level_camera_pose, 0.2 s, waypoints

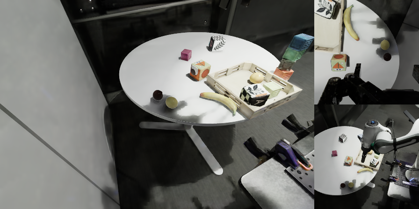R 194 120 467, -18 98 6, -83 -12 -54, 86. Camera 521, -5 71 70, 100 7 0
R548530367482598506417488446086

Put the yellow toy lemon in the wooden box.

R537543373486599504416491446086
